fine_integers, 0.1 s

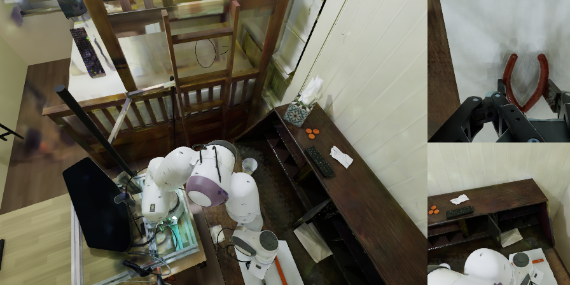R 318 -418 24, -5 -25 -97, 100 -8 -3, 49. Camera 116 -336 1182, 18 49 -85, 94 -35 0
31803,-41754,2376,21858,20218,-3078,4880

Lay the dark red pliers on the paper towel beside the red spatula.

32570,-43026,1524,21759,19925,-3054,869
